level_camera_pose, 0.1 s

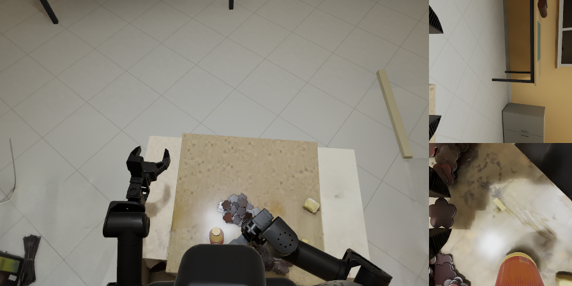R 115 1195 241, -1 100 -1, -65 0 76, 39. L -250 1002 543, 12 25 96, 99 -1 -12, 94. Camera 1244, -2 87 49, 100 2 0
R529799310499600499435500576039 L437751386512525596599499488094

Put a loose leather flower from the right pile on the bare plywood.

R527801310500600500430500571029
